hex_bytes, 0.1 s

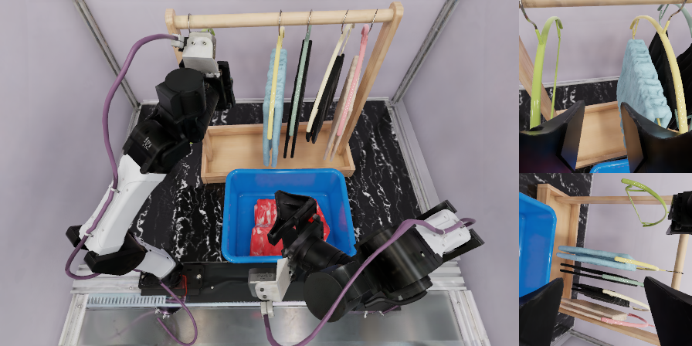R 37 502 198, -71 37 61, -16 -92 37, 85. L -91 441 494, 18 8 98, 98 -8 -17, 41. Camera 957, -1 87 50, 100 1 0

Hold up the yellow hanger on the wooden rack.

7FF7FB7FE8008008000637F98B580C80B83981F88C
